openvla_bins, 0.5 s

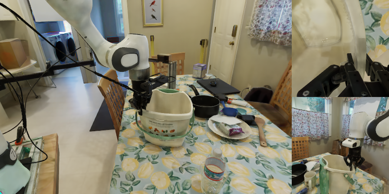R -17 69 776, 6 89 44, -66 37 -65, 19. Camera 598, -5 -90 -44

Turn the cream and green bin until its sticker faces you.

111 126 132 129 154 141 0
